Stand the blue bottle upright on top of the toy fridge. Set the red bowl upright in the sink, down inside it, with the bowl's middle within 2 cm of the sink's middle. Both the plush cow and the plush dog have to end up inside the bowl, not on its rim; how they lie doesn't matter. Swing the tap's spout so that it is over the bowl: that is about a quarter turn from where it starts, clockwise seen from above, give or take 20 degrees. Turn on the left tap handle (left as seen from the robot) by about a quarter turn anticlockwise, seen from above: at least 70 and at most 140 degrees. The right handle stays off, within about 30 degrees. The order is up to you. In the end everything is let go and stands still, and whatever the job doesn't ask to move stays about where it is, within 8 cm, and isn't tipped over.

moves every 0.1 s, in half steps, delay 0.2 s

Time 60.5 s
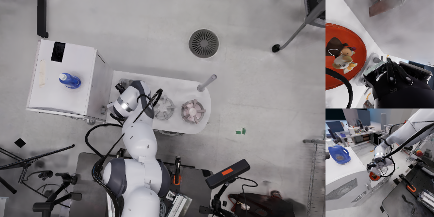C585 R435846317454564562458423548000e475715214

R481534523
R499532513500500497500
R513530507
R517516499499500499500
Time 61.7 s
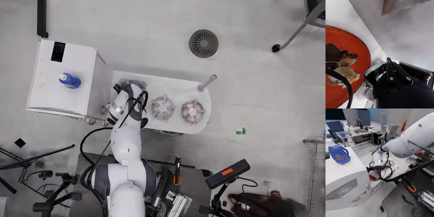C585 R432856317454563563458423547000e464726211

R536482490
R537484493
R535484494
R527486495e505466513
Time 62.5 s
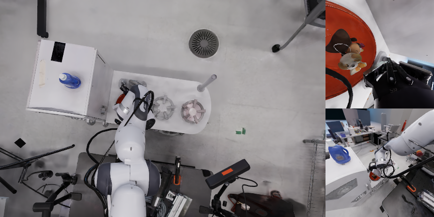C585 R440857317454563563457423546000e467724212

R504484493
R502486491
R504492490
R502500489
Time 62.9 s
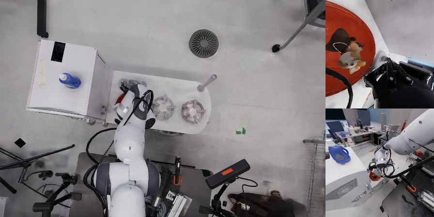C585 R440855317454563562456423546000e467723212

R501506490
R498508493
R500506497
R500504503
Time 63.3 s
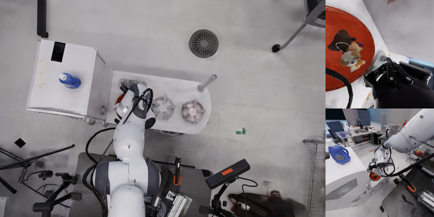C585 R441854316454565561456424548000e467720213

R502502504
R500502506
R500502506
R500502506
R500502506
R500502506
R502502504
R500502503
R500504503
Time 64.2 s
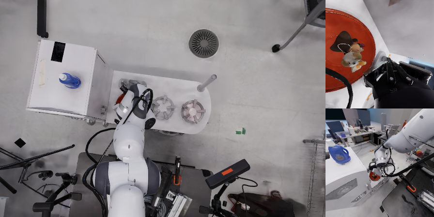C585 R441854315454565561456424548000e467720213

R499504501
R499504501
R499504499
hold
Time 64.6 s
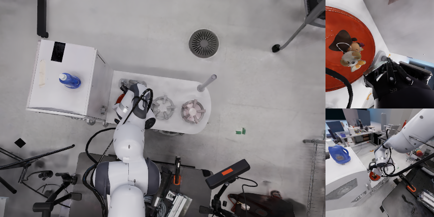C585 R441854316455565561456424548000e467720213

R498490482
R496478466499496501500
R504450449497496500500
R515420437493496499500
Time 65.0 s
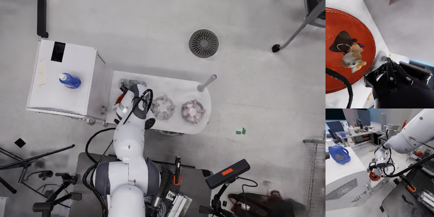C585 R440855315455565561456424548000e467719213

R526386437487496493500
R533360438480496489500e522302523
R536348443474496484500e509300514
R536346446470496483500
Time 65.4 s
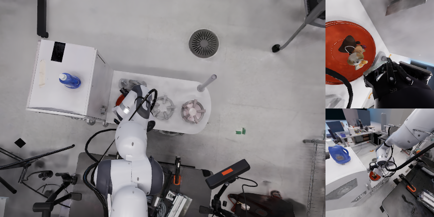C585 R442849311456567559456426551000e470710216

R542366457467496483500
R545386469468496484500
R547420484473496486500
R548446492474498487500
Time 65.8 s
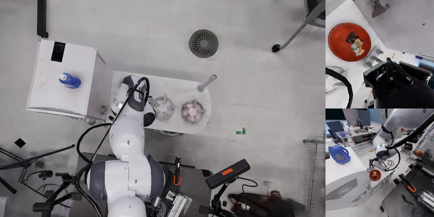C585 R448830311463578551449437559000e470690217

R551472504475498488500
R554484512475500488500
R550490522478498491500
R549492535481498494500
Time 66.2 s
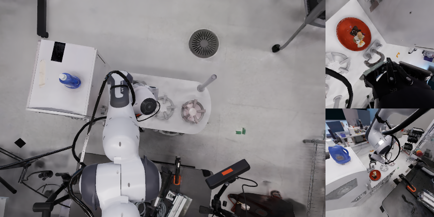C585 R456822316469585543444447564000e467683217

R551504542483498495500
R553520543483498495500
R542550528487498496500
R532574516490498499500
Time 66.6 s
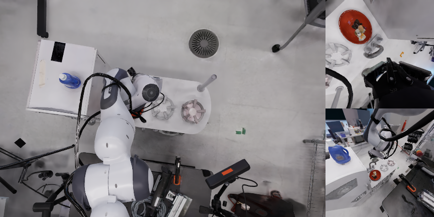C585 R462819323473589537442454567000e462686217

R518580492490498502500
R513574477489498500500
R512548475490498502500
R512524484492498503500
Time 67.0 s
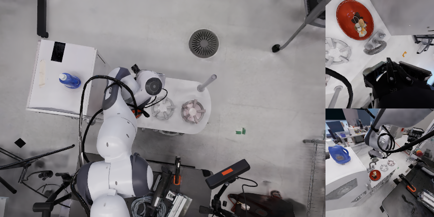C585 R465827326475590535441457568000e462695217

R512506490493498502500
R512500492493498502500
R514500488492498503500
R512504484492498503500
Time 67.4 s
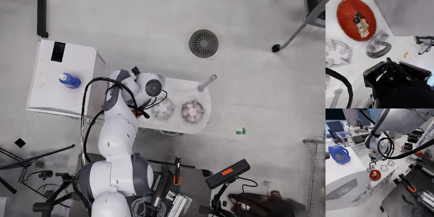C585 R465831325475591534441458569000e462699217

R511504485493498502500
R508502488
R502502491
R501502493
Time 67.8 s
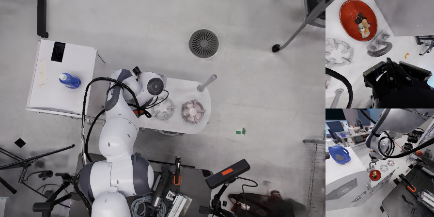C585 R466831324474591532440459569000e462699217

R500500494
hold
hold
hold
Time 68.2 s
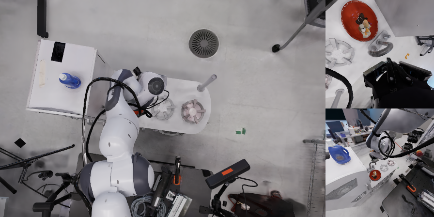C585 R467831324474591531440460569000e462699217

R501508490
R501516484
R500514467
R500506456499500501500
R494500448
R485490443
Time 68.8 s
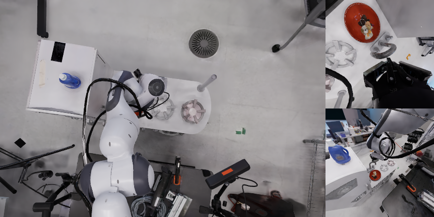C585 R467834320474592529440461570000e463699217

R472484442506500500500
R462482441506500500500
R451484447507500498500
R446484450
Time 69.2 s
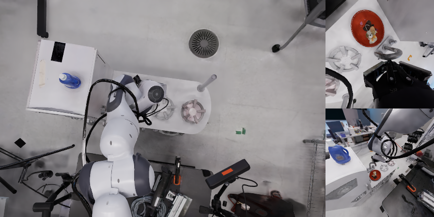C585 R465836313473592529441461571000e462695217

R442486463
R442486471
R454486479
R464486483501500496500
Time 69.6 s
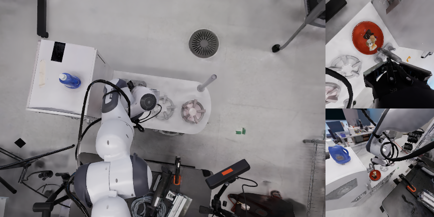C585 R457836307473591530442460570000e461691217

R488472481500498494500
R509458478497500494500
R523430481495502493500
R529408480494502492500
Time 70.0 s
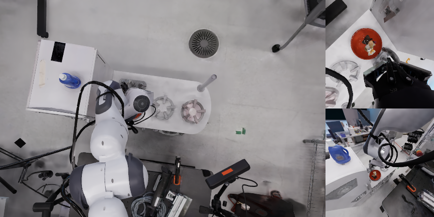C585 R451836305472592529440460570000e458689217

R538392467491500492540
R548382449491500492540
R555396434490500493540
R561412425490502493540
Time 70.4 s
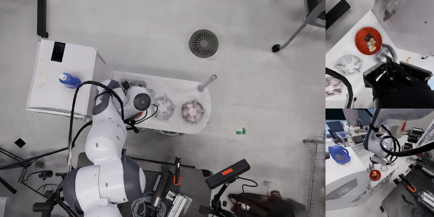C585 R456826305476593528439463570008e457680215

R554436433491502495540
R547456446494502495540
R525472464496500496540
R510482477499500499536
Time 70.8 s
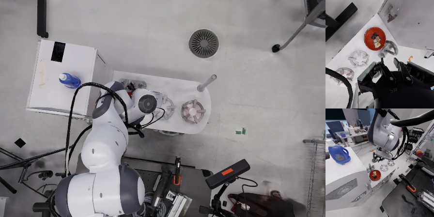C585 R465815298479595525439468572046e458668212

R502486486499498499527
R498486490500498500517
R497486494500498500508
R498486496
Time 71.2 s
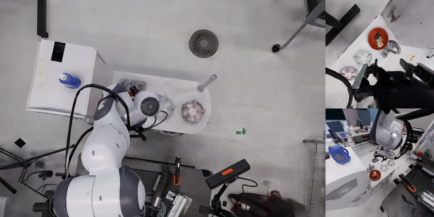C585 R467814295480595523439469573084e458665211

R497486497
R500490497
R500494497
hold
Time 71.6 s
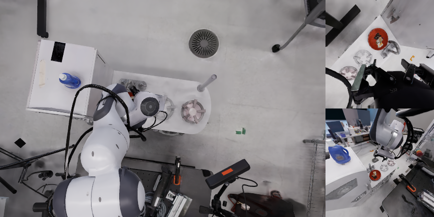C585 R467812294480595523439469573088e458664211

hold
hold
hold
hold
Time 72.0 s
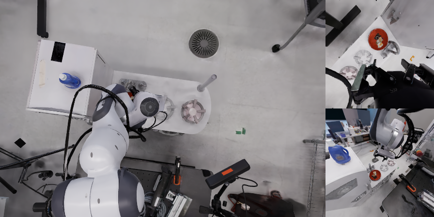C585 R467812294480595523439469573088e458663210

hold
hold
hold
hold
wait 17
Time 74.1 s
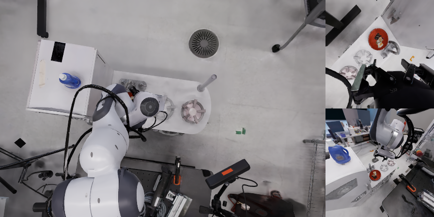C585 R467812294480595523438469572088e458663211

done
